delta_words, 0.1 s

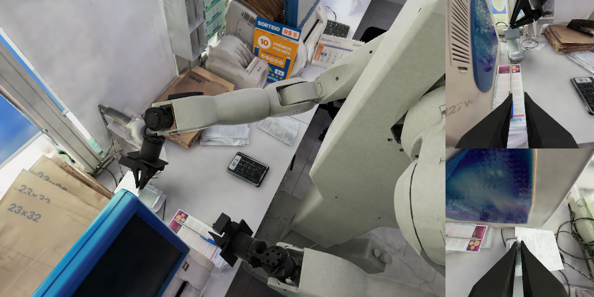R -253 681 282, -33 63 -70, -90 1 43, 8. L -28 694 152, -69 54 47, 57 1 82, 21. Camera 843, -1 86 52, 100 1 0

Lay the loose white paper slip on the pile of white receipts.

R right 23 down 32 near 11 ccw 1 close 8 L right 0 open 2
